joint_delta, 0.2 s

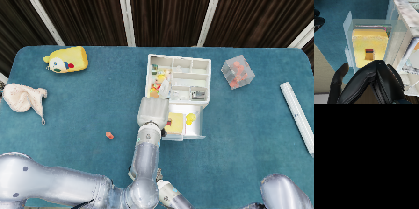R joints 61 -105 4 -103 -39 60 -81, 285 25 48, -21 14 -97, 55 83 0, 51, tips -28 93 117, -43 135 134, -38 81 81, -50 80 67, -57 81 48. L joints -96 -88 -34 -97 -30 80 66, 438 -38 213, -2 -49 -87, 100 -4 0, 78, tips 19 81 132, 33 145 144, 32 78 86, 43 79 71, 57 78 60. Camera 244 -17 863, 36 0 -93, 2 -100 0

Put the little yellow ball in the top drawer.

R516441511571509488504507t500500500i500499500 L577595517393552423530499t500500500i500499500
